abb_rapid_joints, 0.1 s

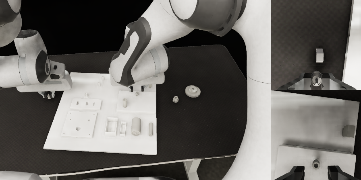R joints 17 30 3 -126 -4 156 68, 516 -54 58, 0 0 -100, 0 -100 0, 33. L joints 2 33 2 -127 -2 160 52, 535 297 29, 0 1 -100, -1 -100 -1, 13. Camera -122 3 726, 69 -5 -73, -7 -100 0
T_ROB_R: MoveAbsJ [17.2,30.2,3.5,-125.5,-4.0,155.7,68.3], vmax, fine, tool0;
T_ROB_R: g_MoveTo 33.1;
T_ROB_L: MoveAbsJ [2.4,33.1,2.3,-127.1,-1.9,160.0,51.6], vmax, fine, tool0;
T_ROB_L: g_MoveTo 12.6;

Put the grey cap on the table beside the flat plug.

T_ROB_L: MoveAbsJ [3.2,34.5,1.7,-127.1,-2.6,161.5,52.0], vmax, fine, tool0;
T_ROB_L: g_MoveTo 0.0;
